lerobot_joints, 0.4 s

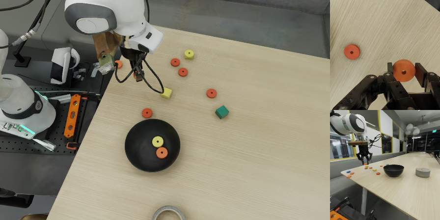R joints 8 -17 7 -149 3 133 -10, 403 110 102, -1 0 -100, -38 92 0, 36. Camera 536 -342 731, -4 46 -89, 100 9 0
{"j1.pos": 7.8, "j2.pos": -16.9, "j3.pos": 7.4, "j4.pos": -148.7, "j5.pos": 3.1, "j6.pos": 132.5, "j7.pos": -9.9, "grip.pos": 43}

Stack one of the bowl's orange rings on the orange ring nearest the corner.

{"j1.pos": 14.2, "j2.pos": -13.1, "j3.pos": 18.4, "j4.pos": -145.5, "j5.pos": 5.4, "j6.pos": 133.3, "j7.pos": 7.5, "grip.pos": 0}
